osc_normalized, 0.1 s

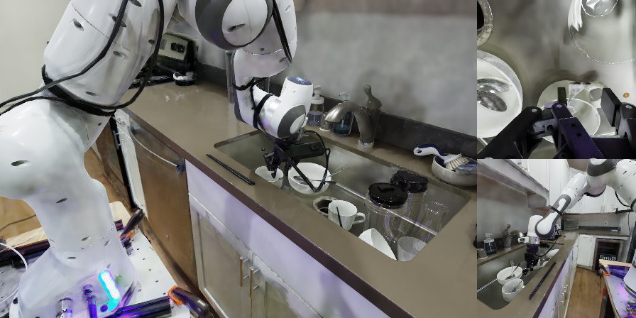R 602 79 -46, 8 22 -97, -94 35 1, 41. Camera -17 -506 467, 53 70 -48, 79 -61 -1

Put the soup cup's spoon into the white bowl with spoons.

[0.004, 0.009, -0.032, -0.001, -0.005, 0.004, 0.08]
